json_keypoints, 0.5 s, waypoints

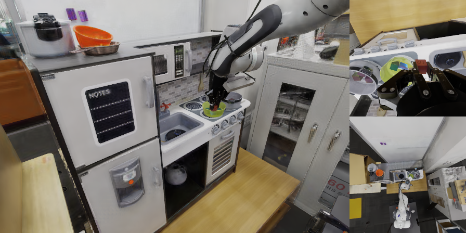R 694 -188 88, 23 -4 -97, 18 98 0, 25. Camera 221 457 469, 67 -57 -48, -66 -75 -3
{"arm": {"points": [666.6, -183.6, 204.6, 690.2, -210.7, 87.9, 698.4, -166.1, 88.0]}}

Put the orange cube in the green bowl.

{"arm": {"points": [716.0, -241.5, 202.3, 739.4, -260.1, 85.6, 746.1, -241.3, 85.7]}}
